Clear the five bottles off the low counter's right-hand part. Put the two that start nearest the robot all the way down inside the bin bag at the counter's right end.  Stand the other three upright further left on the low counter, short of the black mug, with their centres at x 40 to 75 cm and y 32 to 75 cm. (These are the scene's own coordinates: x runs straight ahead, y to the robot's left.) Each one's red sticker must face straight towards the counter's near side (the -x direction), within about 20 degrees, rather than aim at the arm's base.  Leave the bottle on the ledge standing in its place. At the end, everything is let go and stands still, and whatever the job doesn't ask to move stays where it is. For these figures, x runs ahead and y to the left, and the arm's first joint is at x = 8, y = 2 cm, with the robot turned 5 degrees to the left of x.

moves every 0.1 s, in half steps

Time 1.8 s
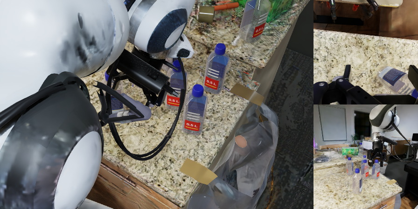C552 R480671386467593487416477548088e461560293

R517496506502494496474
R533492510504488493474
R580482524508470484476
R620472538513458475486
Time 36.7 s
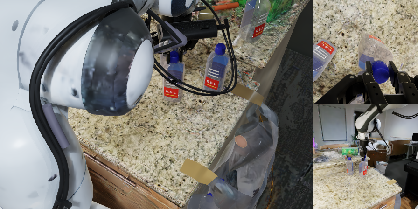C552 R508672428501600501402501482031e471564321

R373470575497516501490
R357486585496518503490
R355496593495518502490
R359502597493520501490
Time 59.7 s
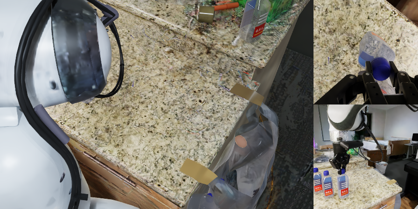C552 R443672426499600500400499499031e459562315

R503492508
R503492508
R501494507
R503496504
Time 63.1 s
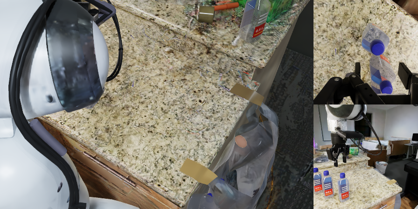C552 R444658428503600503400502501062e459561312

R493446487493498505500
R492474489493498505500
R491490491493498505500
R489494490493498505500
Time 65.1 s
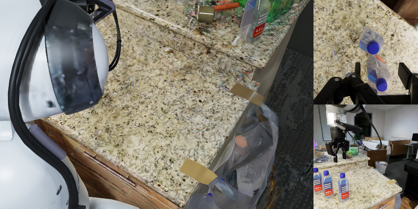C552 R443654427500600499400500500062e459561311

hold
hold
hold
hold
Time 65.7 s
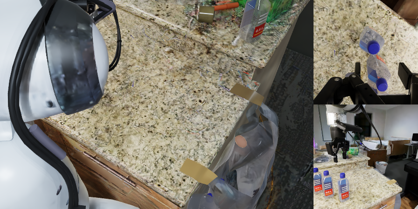C552 R443654427500600499400500500062e459561311

done
